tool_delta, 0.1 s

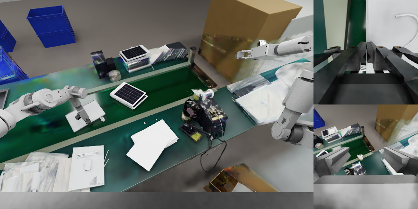R 439 422 649, -2 65 76, 100 3 -1, 74. L -494 928 589, -4 100 5, -63 -6 77, 2. Base. Camera 962, 0 77 63, 100 0 0

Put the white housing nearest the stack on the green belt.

R500500499500500500500 L498502512500500500498 B500500500
